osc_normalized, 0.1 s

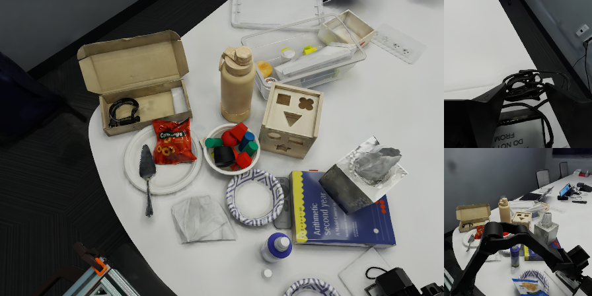R 397 -366 50, 50 -49 -72, -48 -84 24, 50. Camera 156 3 761, 32 29 -90, 66 -75 0

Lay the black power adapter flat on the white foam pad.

[0.002, -0.006, -0.024, 0.044, 0.042, -0.007, 0.78]
